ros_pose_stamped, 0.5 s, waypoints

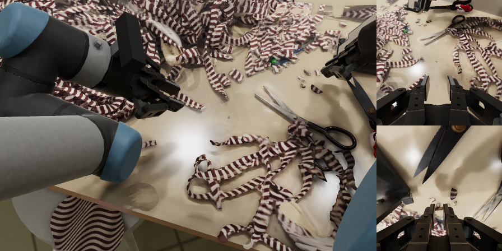R 794 -96 55, 14 45 -88, -95 31 1, 13. L 596 168 111, 34 -62 -71, -88 -48 0, 28. Camera 163 -2 768, 50 16 -85, 31 -95 0
right_pose: {position: {x: 0.7941, y: -0.0959, z: 0.0549}, orientation: {x: -0.570, y: 0.786, z: 0.144, w: 0.193}}
right_gripper: {position: 0.0127}
left_pose: {position: {x: 0.5962, y: 0.1678, z: 0.1112}, orientation: {x: 0.794, y: -0.472, z: 0.329, w: 0.196}}
left_gripper: {position: 0.0280}

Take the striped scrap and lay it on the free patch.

right_pose: {position: {x: 0.7942, y: -0.0950, z: 0.0502}, orientation: {x: -0.568, y: 0.787, z: 0.141, w: 0.196}}
right_gripper: {position: 0.0027}
left_pose: {position: {x: 0.5693, y: 0.1766, z: 0.1305}, orientation: {x: 0.816, y: -0.463, z: 0.300, w: 0.171}}
left_gripper: {position: 0.0847}
